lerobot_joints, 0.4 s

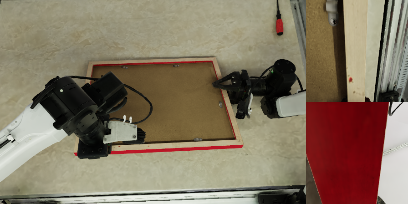R joints 6 130 48 67 -83 -82, 354 -194 66, 1 100 -3, 41 3 91, 36. L joints -47 107 97 -87 17 42, 179 131 159, -31 -10 -95, -95 -2 31, 16. Camera 141 9 758, 25 -1 -97, -4 -100 0
{"right_j1.pos": 6.3, "right_j2.pos": 130.3, "right_j3.pos": 47.9, "right_j4.pos": 67.1, "right_j5.pos": -83.1, "right_j6.pos": -81.7, "right_grip.pos": 39, "left_j1.pos": -47.4, "left_j2.pos": 107.4, "left_j3.pos": 96.8, "left_j4.pos": -87.2, "left_j5.pos": 16.9, "left_j6.pos": 41.6, "left_grip.pos": 17}

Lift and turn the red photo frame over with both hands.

{"right_j1.pos": 6.3, "right_j2.pos": 130.2, "right_j3.pos": 48.5, "right_j4.pos": 67.2, "right_j5.pos": -84.6, "right_j6.pos": -82.0, "right_grip.pos": 8, "left_j1.pos": -47.5, "left_j2.pos": 107.1, "left_j3.pos": 96.5, "left_j4.pos": -87.1, "left_j5.pos": 16.6, "left_j6.pos": 41.5, "left_grip.pos": 2}
